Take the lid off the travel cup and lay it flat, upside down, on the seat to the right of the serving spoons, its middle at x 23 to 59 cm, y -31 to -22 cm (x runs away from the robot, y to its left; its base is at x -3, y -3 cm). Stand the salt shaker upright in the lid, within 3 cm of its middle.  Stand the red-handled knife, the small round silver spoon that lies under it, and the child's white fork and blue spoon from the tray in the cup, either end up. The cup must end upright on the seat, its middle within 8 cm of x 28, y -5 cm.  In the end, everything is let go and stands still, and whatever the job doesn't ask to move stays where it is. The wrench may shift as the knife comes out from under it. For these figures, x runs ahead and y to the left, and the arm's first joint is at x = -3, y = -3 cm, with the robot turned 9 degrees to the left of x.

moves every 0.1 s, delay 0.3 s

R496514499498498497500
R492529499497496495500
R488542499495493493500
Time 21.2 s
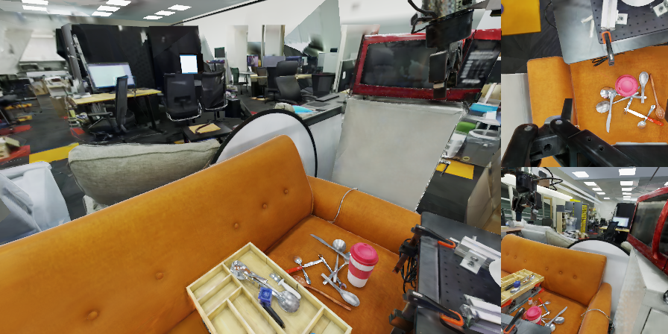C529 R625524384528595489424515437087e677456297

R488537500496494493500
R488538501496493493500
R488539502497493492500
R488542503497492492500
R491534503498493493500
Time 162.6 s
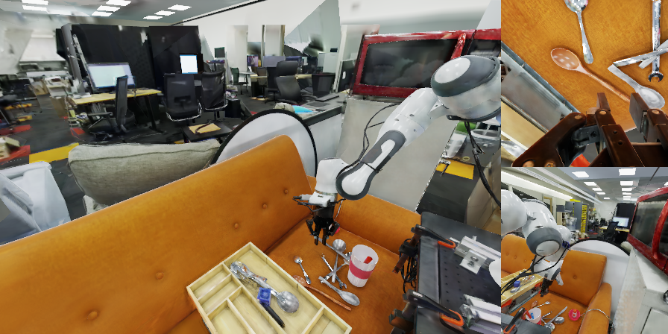C529 R568672392491593465599511503027e647523395

R483532485519493496500e423502470
R485533489519494497500e423506466
R486533493517495497500
R487530496514495498500
R489527500511496499500
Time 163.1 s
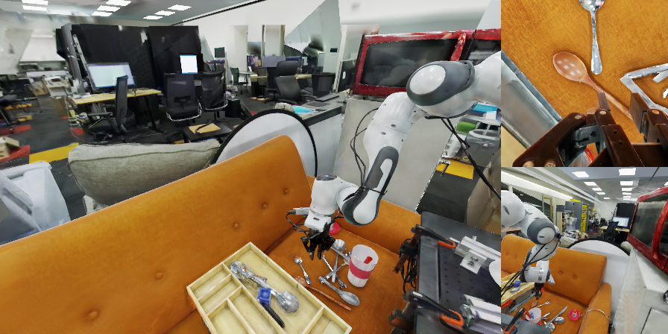C529 R563682383497599484599506513027e626523389

R492525501509497500500
R494525501507498500500
R495525500506498500500
R494525498505498500500
R494524497504498501500
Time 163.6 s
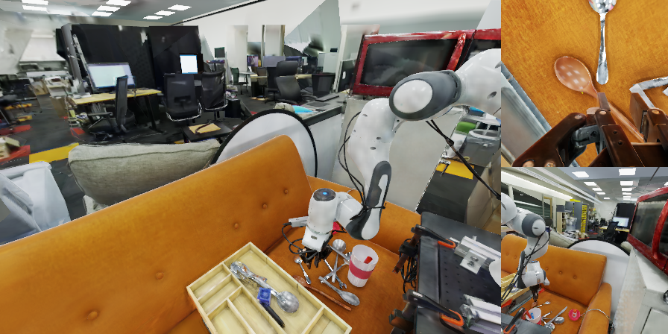C529 R560688381500600497598501518027e609525380

R493523497504498501500
R494523497504498501500
R495520498504499501500
R495518499503499501500
R495515499
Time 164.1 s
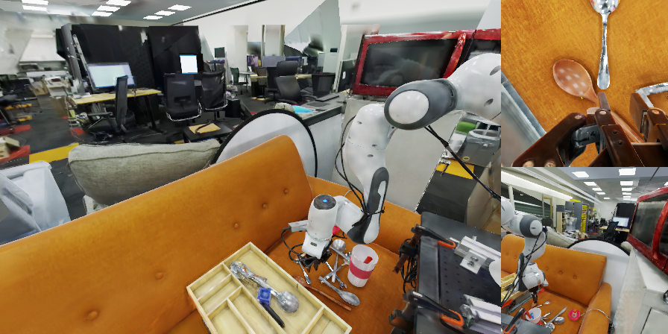C529 R560692380500600501598500519027e604527376

R495514500
R496513500
R497513499
R497512498
R498510498
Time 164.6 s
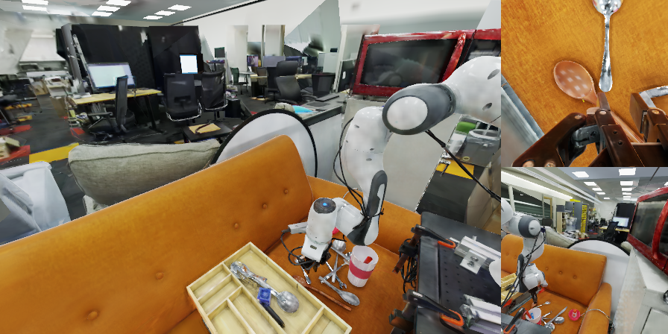C529 R559693380500600503598500520027e602529374

R498506499
R498501501
R499498502
R500497502
R501497501
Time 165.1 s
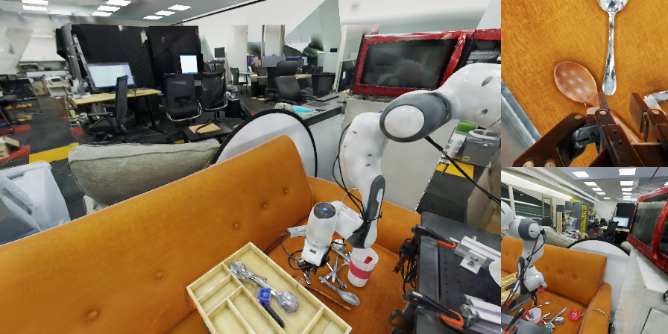C529 R559697379499600503598500520027e601532373

R502497500
R502497499
R502497499
R502497499
R502497499
R502497499
R503505506505499501494
R503512512511499502494
R502520513511499501500
R494526510509499501500
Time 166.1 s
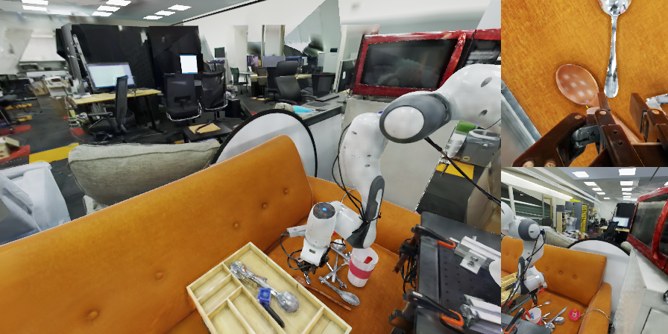C529 R559697380499600504598501520025e599533371

R488530504505499501500
R489531502
R494529504
R496526506
R495523506
